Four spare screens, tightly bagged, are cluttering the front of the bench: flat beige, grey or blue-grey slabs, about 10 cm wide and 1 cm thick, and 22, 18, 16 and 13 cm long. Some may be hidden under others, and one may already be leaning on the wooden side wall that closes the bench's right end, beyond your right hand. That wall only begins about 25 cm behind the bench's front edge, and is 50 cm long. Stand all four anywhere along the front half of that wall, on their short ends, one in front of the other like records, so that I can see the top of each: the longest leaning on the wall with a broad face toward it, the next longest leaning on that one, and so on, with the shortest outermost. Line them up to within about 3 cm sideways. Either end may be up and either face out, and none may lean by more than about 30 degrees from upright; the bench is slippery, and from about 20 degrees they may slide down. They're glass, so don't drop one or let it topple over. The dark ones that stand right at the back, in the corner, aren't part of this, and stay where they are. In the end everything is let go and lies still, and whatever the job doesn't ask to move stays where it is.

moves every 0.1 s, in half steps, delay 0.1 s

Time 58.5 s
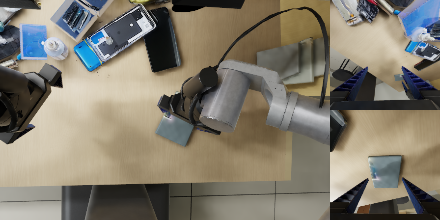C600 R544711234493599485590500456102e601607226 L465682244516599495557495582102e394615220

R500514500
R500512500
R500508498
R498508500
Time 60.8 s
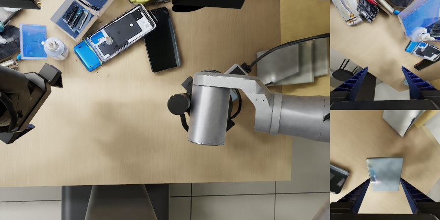C600 R565703249540591511562482423089e594604232 L465682244516599495557495582102e394615220

R557480546527530460490e454524525
R557482542527530460490
R559482545527530458490
R559480547527530458490
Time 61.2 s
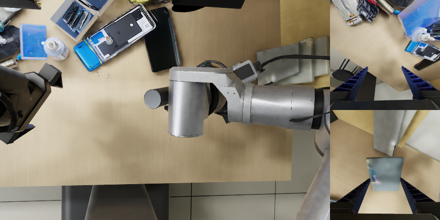C600 R575699256564575515540483410089e585608237 L465682244516599495557495582102e394615220

R559480547527530460490e434516521
R559480545527532460490e430520519
R557480542523526462490
R556486534521524467490
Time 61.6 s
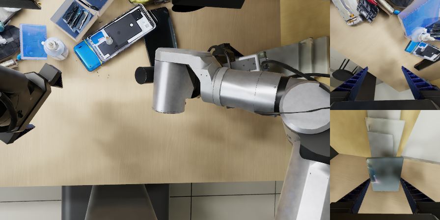C600 R588696266587549510514495401089e573613240 L465682244516599495557495582102e394615220

R552498522514516479490
R549504514509510487490
R534506507502504494490
R518506501
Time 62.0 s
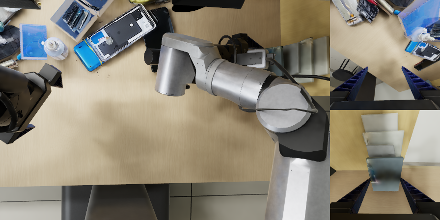C600 R598696269592539505505501400089e569618239 L465682244516599495557495582102e394615220

R508500503
R506498500
hold
hold
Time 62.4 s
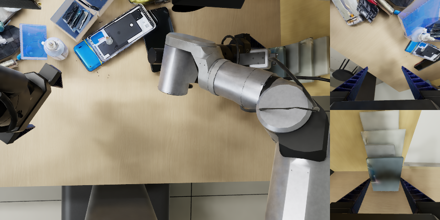C600 R599697269592539505505501400089e569618239 L465682244516599495557495582102e394615220

hold
R506500500
R510502501502500498490
R512504501
R510504499
R506504500
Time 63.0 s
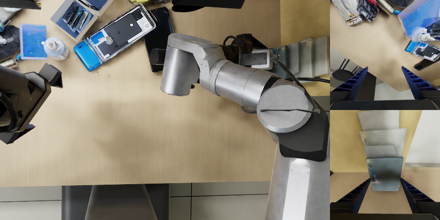C600 R601697270592538505505502400089e570619239 L465682244516599495557495582102e394615220

R504504500
R500504500
R498504500e504514494
R498506500e504514494
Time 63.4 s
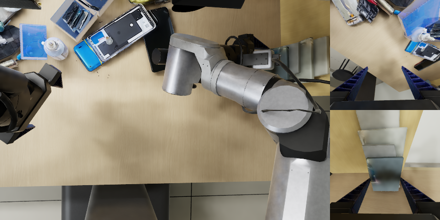C600 R601698270592538506506502400089e570619239 L465682244516599495557495582102e394615220

R498506496
R500504500
R498504500
R496506500
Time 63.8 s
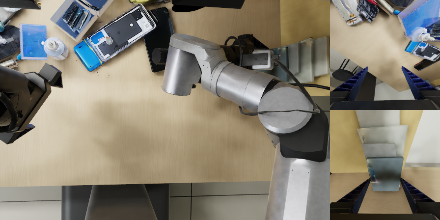C600 R602699270592538505505502400089e571621238 L465682244516599495557495582102e394615220

R496506500
R496506500
R500500500
hold
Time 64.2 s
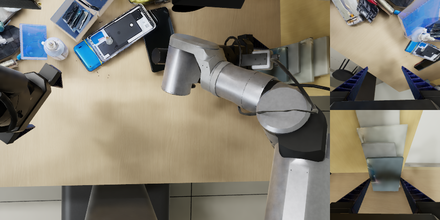C600 R602699270593537505505502400089e570621238 L465682244516599495557495582102e394615220

hold
hold
hold
R498500500500500500515
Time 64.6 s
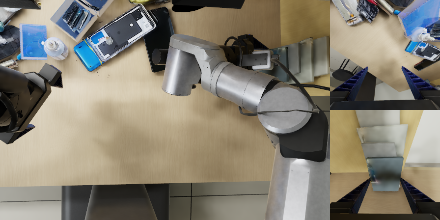C600 R602699270592538505505501400089e571621238 L465682244516599495557495582102e394615220

R500500500500500500515
R500500500500500500512
hold
hold
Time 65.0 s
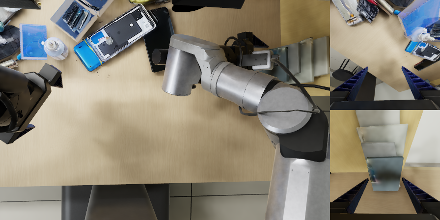C600 R602699269592538505505501400102e570621238 L465682244516599495557495582102e394615220

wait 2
R486496501
R470494500
R448486492
R439478485
R437478483
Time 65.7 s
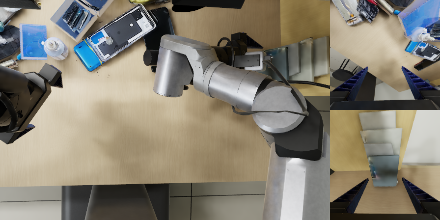C600 R595697268593537505505502400102e567620239 L465682244516599495557495582102e394615220

R441478481
R455478485
R465480489
R479488492
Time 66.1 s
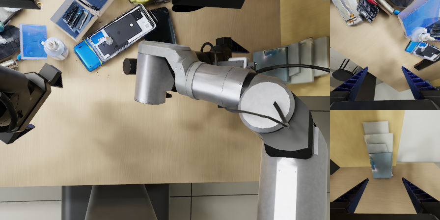C600 R584692264592538505504501400102e561616241 L465682244516599495557495582102e394615220

R486494497
R494498498
hold
hold
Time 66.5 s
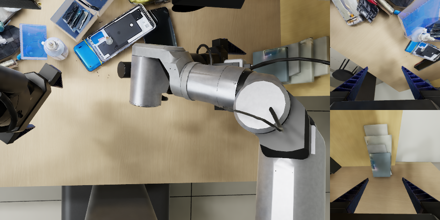C600 R583691263592538505505502400102e559615242 L465682244516599495557495582102e394615220

hold
hold
hold
hold
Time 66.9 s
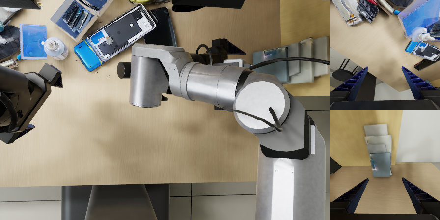C600 R582691263592538505505501400102e559615242 L465682244516599495557495582102e394615220

hold
hold
hold
hold
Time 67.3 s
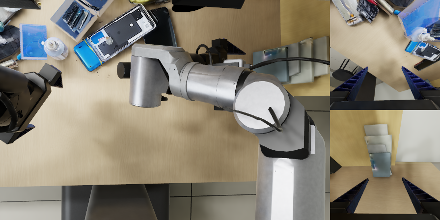C600 R582691263592538505505501400102e559615242 L465682244516599495557495582102e394615220

hold
hold
hold
hold
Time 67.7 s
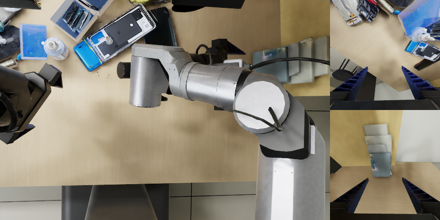C600 R582691263592538505505501400102e559615242 L465682244516599495557495582102e394615220

done
